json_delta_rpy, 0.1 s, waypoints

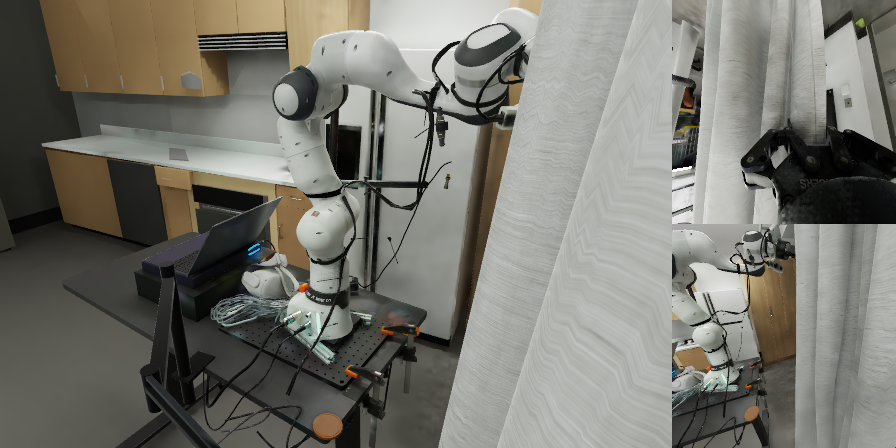R 591 -131 653, 65 -58 -50, 66 75 -1, 46. Camera 557 -842 750, -50 78 -37, 84 54 0

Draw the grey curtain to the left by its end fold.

{"arm": {"position": {"x": -0.7, "y": 0.6, "z": -1.8}, "rotation": {"roll": 0.2, "pitch": 0.2, "yaw": -0.3}, "grip": 0.07}}
